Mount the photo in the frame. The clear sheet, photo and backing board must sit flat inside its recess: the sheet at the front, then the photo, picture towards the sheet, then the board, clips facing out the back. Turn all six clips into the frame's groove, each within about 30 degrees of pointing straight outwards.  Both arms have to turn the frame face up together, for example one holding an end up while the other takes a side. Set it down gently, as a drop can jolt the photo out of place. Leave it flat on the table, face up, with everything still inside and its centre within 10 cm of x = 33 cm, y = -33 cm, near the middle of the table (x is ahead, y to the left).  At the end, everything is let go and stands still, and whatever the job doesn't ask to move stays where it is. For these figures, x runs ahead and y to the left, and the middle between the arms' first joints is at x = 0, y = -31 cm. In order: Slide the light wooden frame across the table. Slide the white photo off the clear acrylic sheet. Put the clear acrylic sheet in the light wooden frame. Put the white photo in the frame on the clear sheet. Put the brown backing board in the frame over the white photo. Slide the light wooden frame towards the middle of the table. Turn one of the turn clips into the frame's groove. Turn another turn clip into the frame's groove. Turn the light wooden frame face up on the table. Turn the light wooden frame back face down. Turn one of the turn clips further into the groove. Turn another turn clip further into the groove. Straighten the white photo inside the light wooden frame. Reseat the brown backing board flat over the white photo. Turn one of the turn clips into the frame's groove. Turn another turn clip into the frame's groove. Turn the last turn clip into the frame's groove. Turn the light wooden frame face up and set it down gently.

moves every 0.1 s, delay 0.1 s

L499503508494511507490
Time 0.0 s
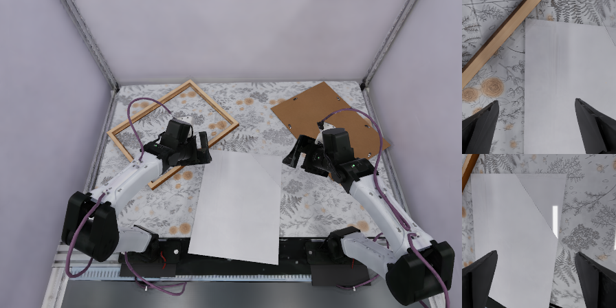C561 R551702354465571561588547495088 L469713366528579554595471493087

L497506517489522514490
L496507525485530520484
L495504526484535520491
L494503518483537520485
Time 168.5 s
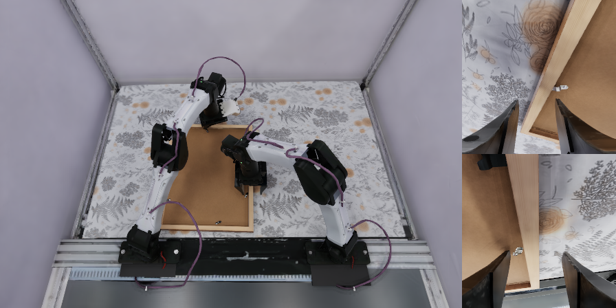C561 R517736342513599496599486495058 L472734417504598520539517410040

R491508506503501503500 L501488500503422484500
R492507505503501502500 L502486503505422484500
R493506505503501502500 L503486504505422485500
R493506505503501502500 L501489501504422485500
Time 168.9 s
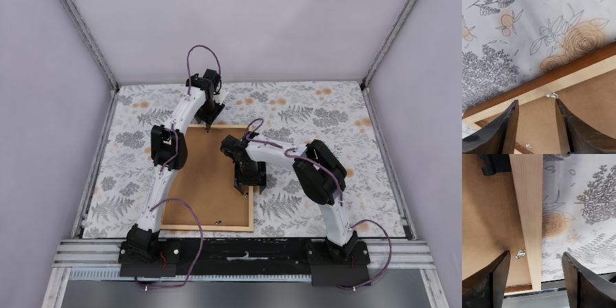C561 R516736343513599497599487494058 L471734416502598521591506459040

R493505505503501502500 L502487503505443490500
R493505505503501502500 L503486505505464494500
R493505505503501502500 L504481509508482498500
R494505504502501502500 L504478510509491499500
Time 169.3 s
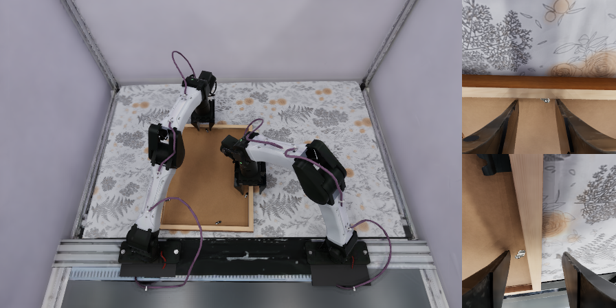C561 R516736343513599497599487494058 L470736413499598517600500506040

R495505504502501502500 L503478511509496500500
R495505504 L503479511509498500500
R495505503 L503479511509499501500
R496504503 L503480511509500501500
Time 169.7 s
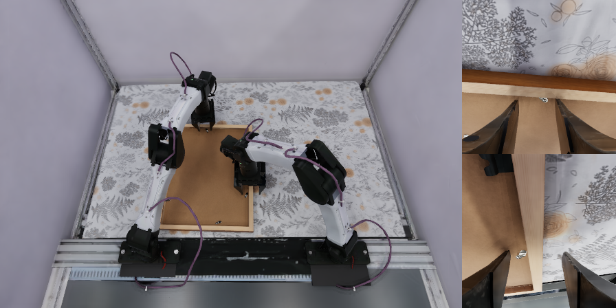C561 R516736343513599498599487494058 L470734415498598520600500510040

R496504503 L502483509507501500500
R497504503 L502490504504502500500
R497504502 L503499499
R497504502 L502506496497502500500
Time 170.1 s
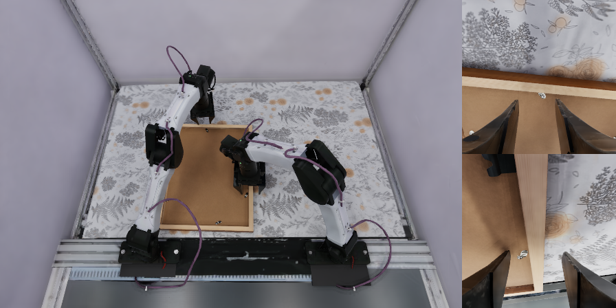C561 R516737343512599498599488494058 L470729418498596528599499511040

R498504502 L502508496497502500500
R498504502 L500508496497502500500
R498504502 L500507497497501500500
R498504502 L500507497497501500500
R498504502 L500507497497501500500
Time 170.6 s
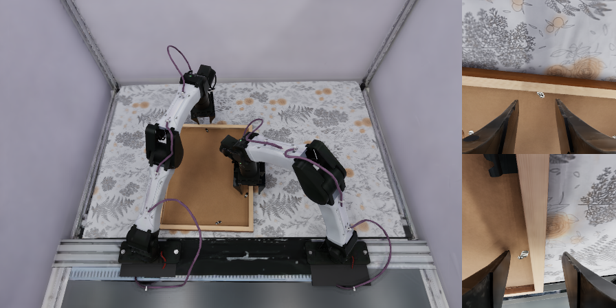C561 R515737343512599498599488494058 L471729417498596527600500510040

R498504502 L500507497
R498504502 L500507498
R498504502 L500505499
R498504502 L500504499
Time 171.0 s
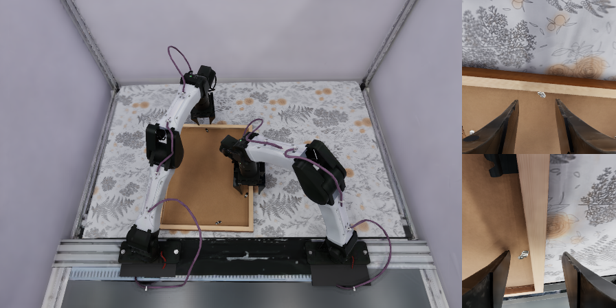C561 R515737343512599498599488494058 L470730417497596526600500509040

R498504502 L500502499
R498504502
R498504502 L500498501
R498504502 L500498501
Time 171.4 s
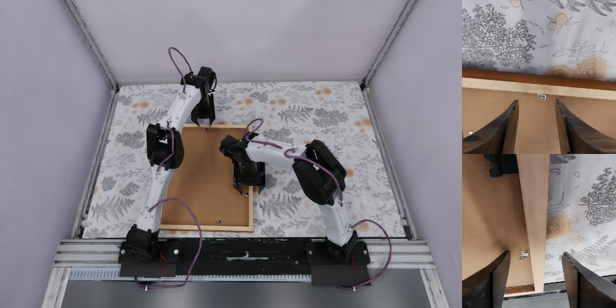C561 R515737343512599498599488494058 L471731417498597525600500509040

R498504502 L500498501
R498504502 L500498501
R498504502 L500498501
R498504502 L500498501
R498504502
R498504502
R498504502
R498504502
R498504502
R498500502 L502501495497499500495
R498495502 L503502490494499499495
R498495502 L504503487492499499495
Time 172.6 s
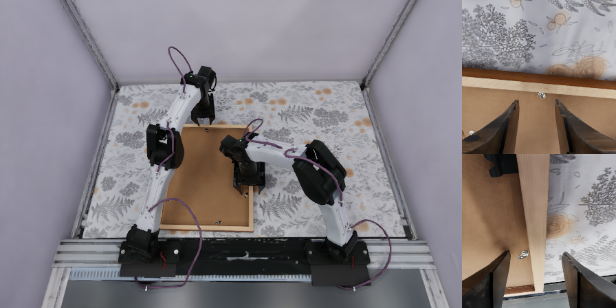C561 R515737343512599498599488494058 L471729417498597526600500509036

R498496502 L505508482490499500500
R498496499 L503509483491498500500
R498496497 L503509485492498500500
R498496497 L503512490495498500500
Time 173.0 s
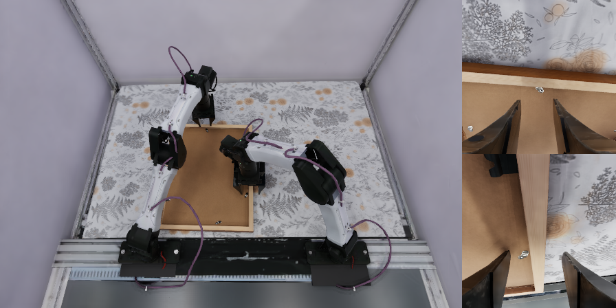C561 R515737343512599498599488494058 L471730414498598520600500509035

R498496497 L502517494497498500500
R498500497 L502523495497498500500
R498504497 L504518500
R499505497 L506501507505498498500
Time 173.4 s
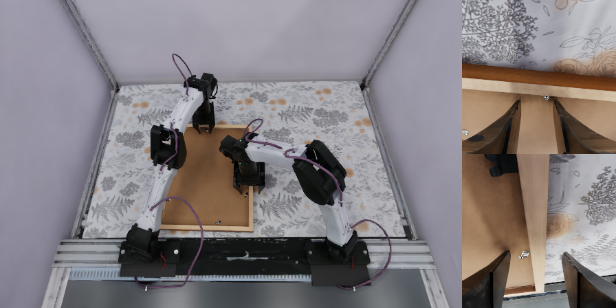C561 R515737343512599499599488493058 L470737411496599513600502509035

R499504497 L506501506505498498500
R499504497 L506501506504498498500
R499504497 L506501506504498498500
R499504497 L506501506504498498500
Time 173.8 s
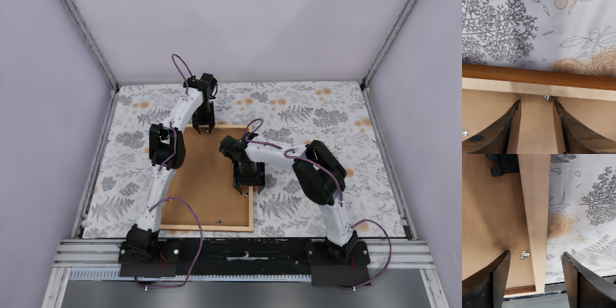C561 R515737343512599499599488493058 L470737411497599513600502509035

R499504497 L506501506504498498500
R499504497 L506501506504498499500
R499504497 L505501506503499499500
R499504497 L504501504
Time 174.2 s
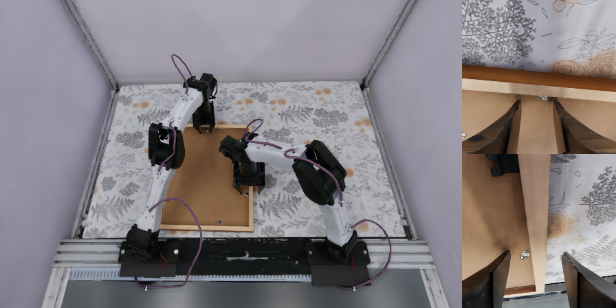C561 R515737343512599499599488493058 L471737411497599515599501510034

R499504497 L503501504
R499504497 L503501504
R499504497 L503501504
R499504497 L503501504
R499504497 L502501504
R499504497 L502501504
R499504497 L502501503
R499504497 L502501503
R499504497 L502501503
R499504497 L502501503
R499504497 L502501503
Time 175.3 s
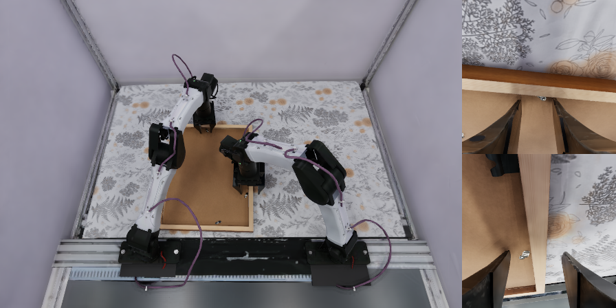C561 R515737343512599499599488493058 L471737412497599516599501510034

R500504497 L501501502
R500504496
R500504496
R500504496
R500504496 L500495501503500500500
R500504496 L500489500506500500500
R501504496 L501490504509500500500
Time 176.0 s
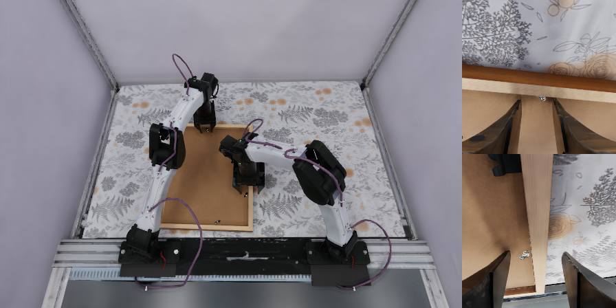C561 R515737344512599499599488493058 L472737412498598517599501510034

R501504496 L502489509511500501500
R501504496 L502489508509499501500
R501504496 L502489508507499501500
R501504495 L500490506506499500500
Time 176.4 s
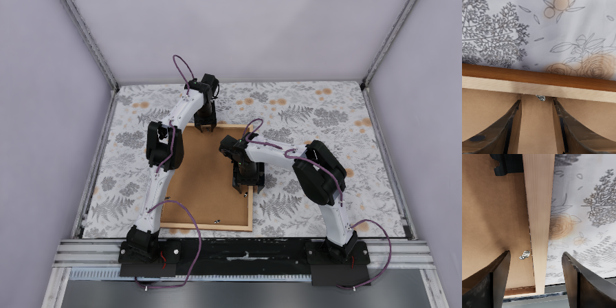C561 R514737344511599500599489493058 L473737413497597523600501510033

R502504494 L499490504504499500500
R503504494 L498496502503499500500
R503504493 L497501502503499500500
R503504491 L497501502
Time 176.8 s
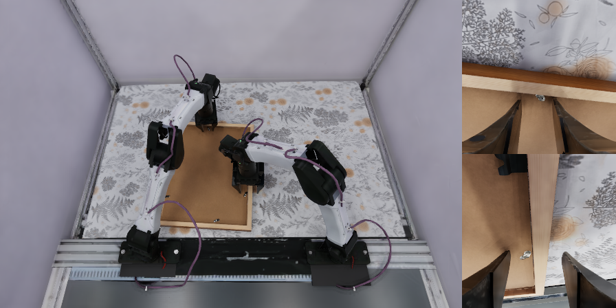C561 R514737344511599501599490492058 L473737414497597524600500510033

R503504489 L497501502
R503504489 L497501502
R503504489 L497501501
R503504489497499499460 L497501501502499501466
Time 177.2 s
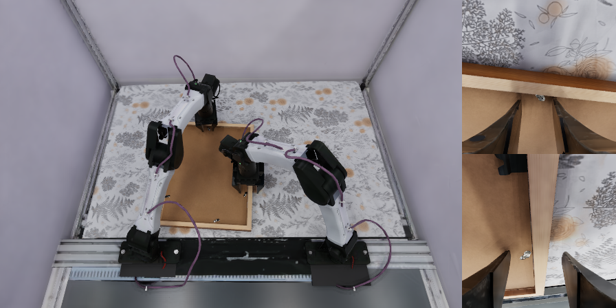C561 R514737344510600501599491492053 L474737414499597525600499510028

R503504489497499499460 L497501501502499501466
R507503489497499497460 L494501501501499502477
R509501489496498497483 L490501497499499502493
R509501489496498497484 L490501497498499502493
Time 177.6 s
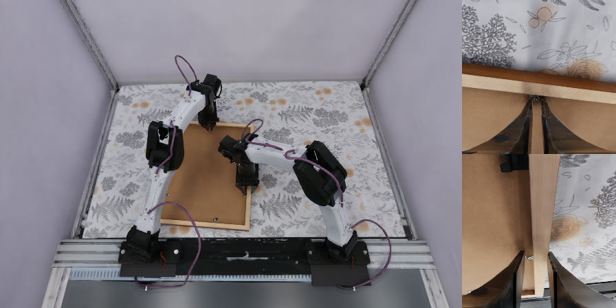C561 R513737344509600502599491491025 L475737415499596528600499509008

R509501489496498497484 L491502497498499502493
R509501489496498497490 L494501496498510502493
R509501490496498497490 L496500496498522502493
R509501490496498497490 L498500496499532502493
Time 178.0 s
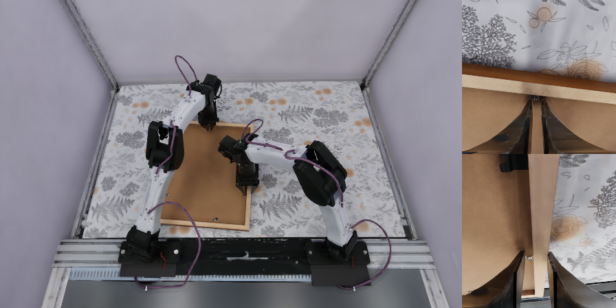C561 R513737344509600502599491491025 L475737415500596528600499505008

R508501489496498498490 L498499496499538502493
R508501490496498498490 L497500496499531502493
R508501489496498497490 L497499496498521502493
R509501489496498497490 L496500496498513501493
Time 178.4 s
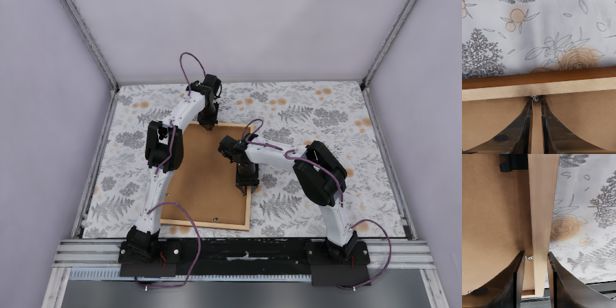C561 R513737344509600502599491491025 L476737415506596528598500479008

R509501489496498498490 L496499496498508501493
R508501490496498498490 L496499496498506501493
R509501489496498497490 L496500496498505501493
R509501489496498497490 L496499496498504500493
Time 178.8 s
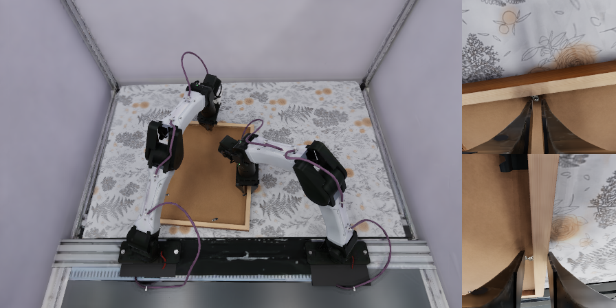C561 R513737344509600502599491491025 L476737415507596527597500474008

R508501490496498497490 L496499496
R508501489496498497490 L496499496
R508501489496498497490 L496500496
R509501489496498497490 L496500496
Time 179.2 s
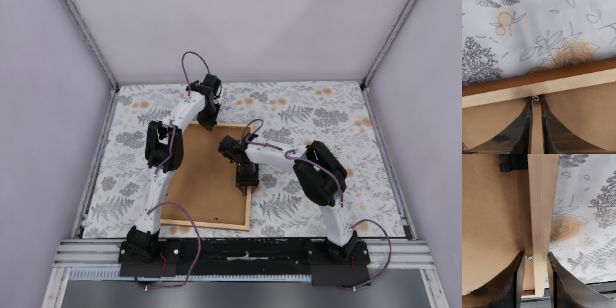C561 R513737344509600502599491491025 L476737415508596527596500471008

R508501489496498497490 L496500496
R509501489496498497490 L496500496
R509501489496498497490 L496500496
R508501489496498497490 L496500496
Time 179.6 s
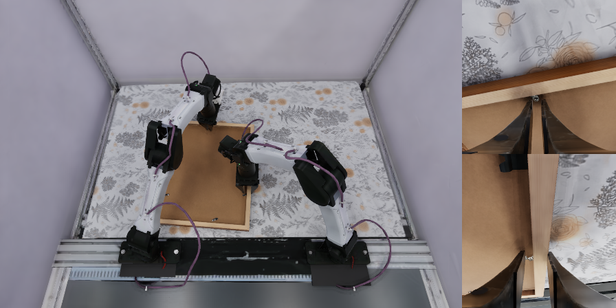C561 R513737344509600502599491491025 L476737415509596527596499471008

R508501489496498497490 L496500497
R506500494498499498490 L497499498
R503499498500500499490 L499497499500500500493
R503499498499500499516 L499497499500500500514
R503499498499500499517 L498498499500500501513
R503499498499500499515 L498498499500500501512
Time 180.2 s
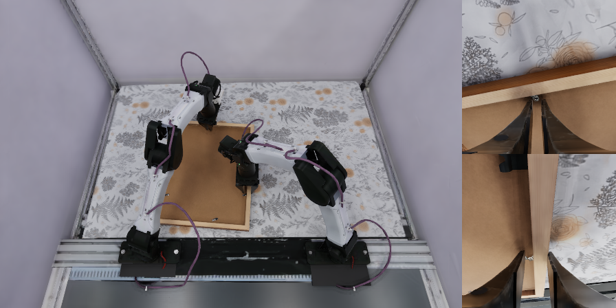C561 R513737344510599502599490490037 L475737415509596527596499471018

R502499498 L501498498
R501499498 L502498498
R501499498 L502498498
R501499498 L502498498
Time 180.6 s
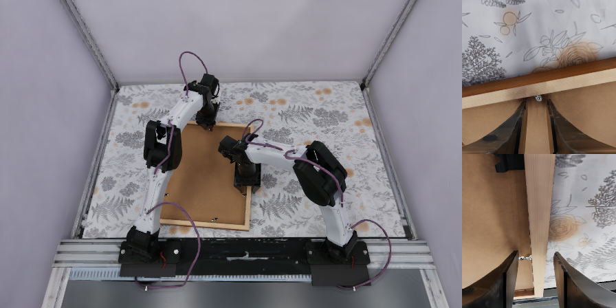C561 R513737344510599503599490490040 L475737415510596527596498471020

R501492498 L502491498
R501486498 L501485497
R501479498 L500479497
R501473498 L500472497
R487467483498485501505 L486468493500498501506
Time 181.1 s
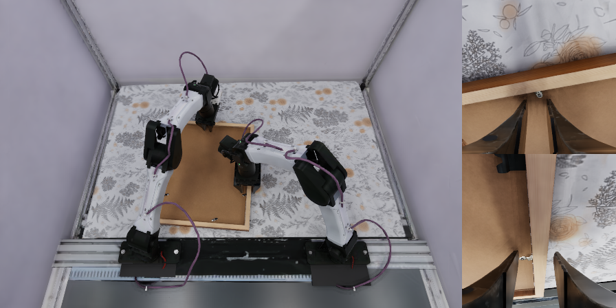C561 R513736345509600503599491490040 L474736414508597524596499471020

R475463467496471502505 L470467486498497502506
R464467453494451503510 L454474477494494504517
R461474447492437504507 L443478473491491506513
R466483448490430503511 L437484473490489507521
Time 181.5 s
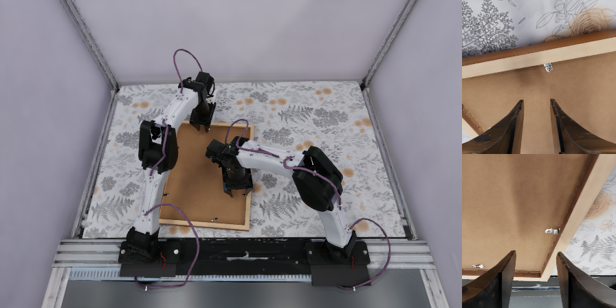C561 R500729335503600506597496524050 L465730408505598520597500476037

R470489450489427501507 L438491470488489509512
R470488452490425502511 L441494466487490509520
R468486453490423503507 L443493467487491509512
R473491458491430503508 L453497472490493507514
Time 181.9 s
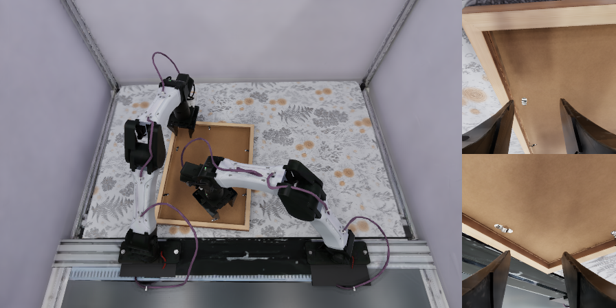C561 R486730321498600500560501580062 L447730400496600508599505488060

R479497465491438503500 L461501478492494506507
R493497479493458501500 L476501485495497504505
R502493491494475499500 L489498492498500503500
R505487499496487500500 L496494497
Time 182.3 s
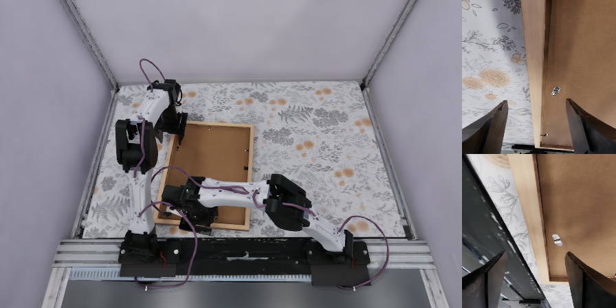C561 R480734312498600494516506598066 L437733395491600500599509493065

R504484500497492500500 L498492499
R505484500497495500500 L499491501
R505484499497496500500 L499490502
R504485499497497500500 L499491501
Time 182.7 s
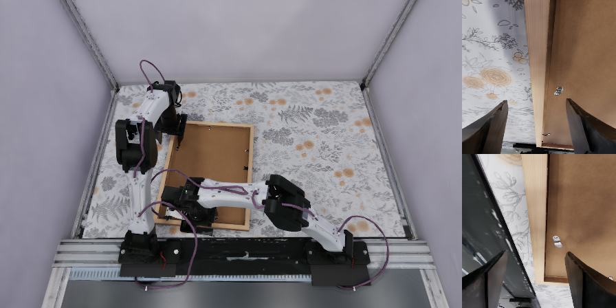C561 R480733312499600492510508599066 L437732395490599500599510492065

R504488500 L499493501
R503490501 L500495500
R502493501 L500498500
R500494501
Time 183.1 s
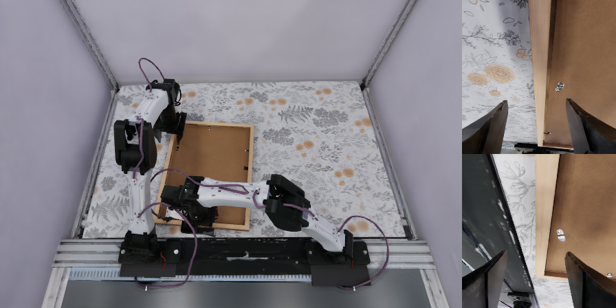C561 R481731311501599490508510599066 L437731395490599501599510492065

R498494501
R498494501
R498495501
R498496501 L501500502
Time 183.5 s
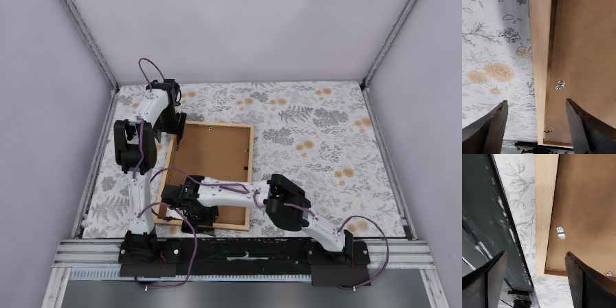C561 R481730311500600490508510599066 L437730394490599501599510491065

R499498501
hold
R499502501
R499502500
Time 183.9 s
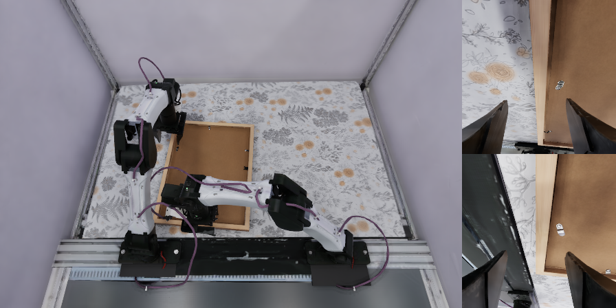C561 R481730312498600490509510599066 L437730395490599501599510492065

R499502500
R499502500
R499502500
R499502500
R499502500
R499502500
R502508504 L501508499
R504514508500502500500 L503514498
R505514508 L503513498
R507512506 L502513497
R505511502 L502514498
R505513499 L502517498
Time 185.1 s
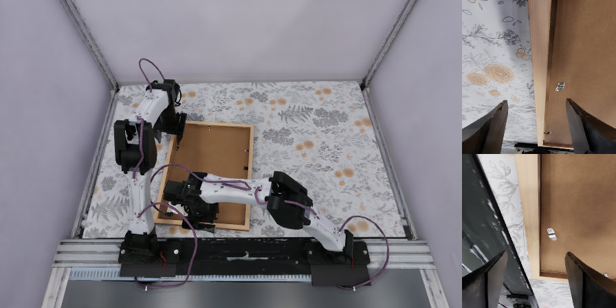C561 R481732315497600491511510599066 L437731395490599501599510492065

R505519497 L502523497
R506523497 L502527497
R505520497 L502523498
R505516497 L502518499
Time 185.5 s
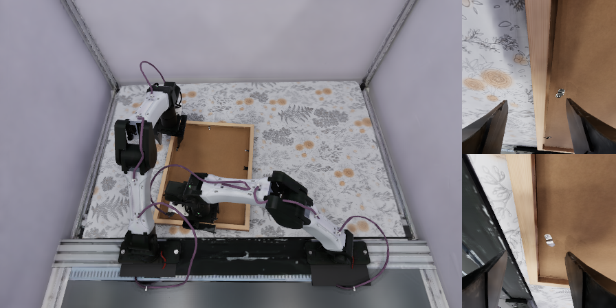C561 R481735315497600491511510599066 L437734394490599501599510492065

R505512497500498497500 L502515499
R506512497499498497500 L502514497
R507512497499498496500 L502514496
R507511497499499496500 L502514496
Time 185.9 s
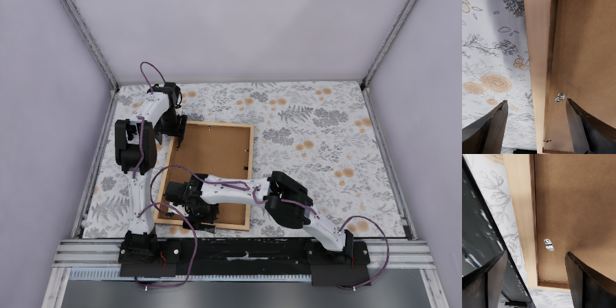C561 R481736314497600491511509599066 L437735395490599502599510492065

R505508498499499497500 L502513496
R504508498 L501510497
R503507498 L500506499
R502506498 L500505499
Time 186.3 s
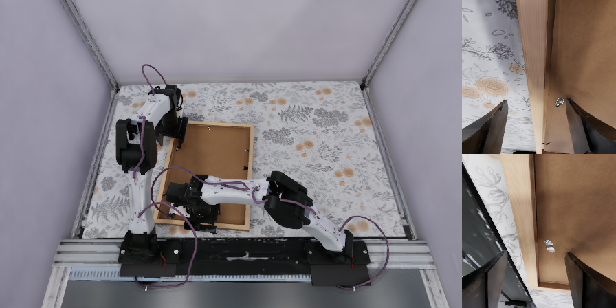C561 R482736314498600491511510599066 L437737394490599501599510491065

R502505499 L500505499
R502505499 L501504499
R502504499 L500504499
R502504499 L500504499
R502504499 L500504499
R501504499 L500504499
R501504499 L500504499
R501504499 L500504499
R501504499 L500504499
R501504499 L500504499
R501504499 L500504499
R501504499 L500504499
R501497499 L500504499
R501491499 L500504499
R501491499 L500504499
R500491499 L500504499
R497491498 L500504499
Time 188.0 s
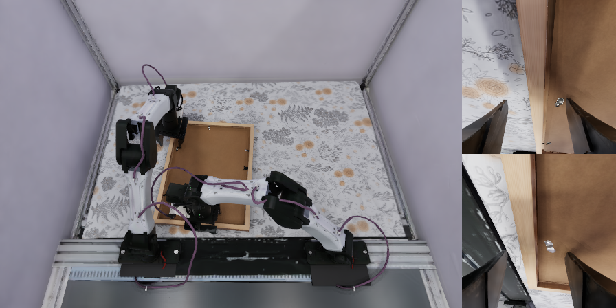C561 R482737314499600490510510599066 L437737394490599501599510491065

R494491497 L500504499
R495491497 L500504499
R495491497 L500504499
R495498497 L500504499
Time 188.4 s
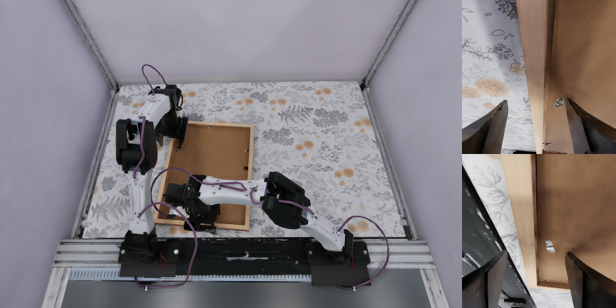C561 R482737314500600490510510599066 L437737394490599501599510491065

R494504497 L500504499
R494504497 L501504499
R496504497 L500504499
R495503497 L500504496
R494503497 L500504493
R494503497500501502460 L500504493499500500460
R494503497500501502460 L500504494498500500460
R494503495499501502460 L498504494497500501460
